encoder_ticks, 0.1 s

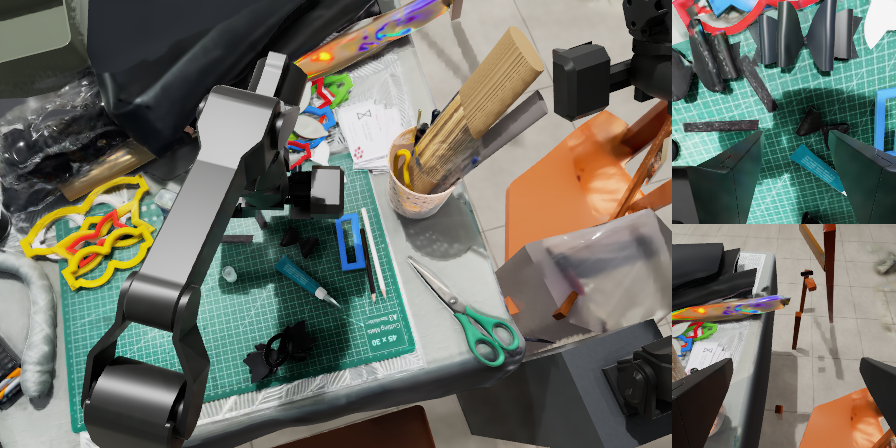R joints 1 69 73 -44 -1 -1, 350 -303 276, 76 2 -64, 3 -100 1, 86. L joints -34 128 113 -75 0 -14, 359 70 72, 0 0 -100, -34 -94 0, 43. Camera 96 72 778, 30 -10 -95, -32 -95 0
2054,2836,2884,1544,2042,2040,86,1664,3500,3332,1193,2047,1892,43

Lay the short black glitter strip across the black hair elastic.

2054,2836,2884,1544,2042,2040,86,1700,3533,3399,1160,2053,1708,34
